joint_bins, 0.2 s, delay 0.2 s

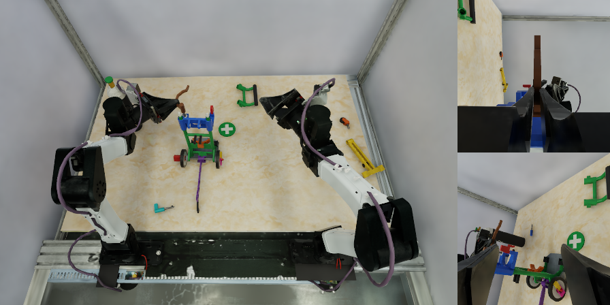R joints 16 72 44 23 -9 54, 396 -147 265, 91 41 -9, 16 -55 -82, 76. L joints 1 100 52 48 49 -90, 441 165 231, 67 -74 -1, 1 0 100, 8. Camera -158 -46 946, 49 4 -87, 1 -100 -4

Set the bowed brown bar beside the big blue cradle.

128 128 128 128 128 128 219 128 128 128 128 126 124 0
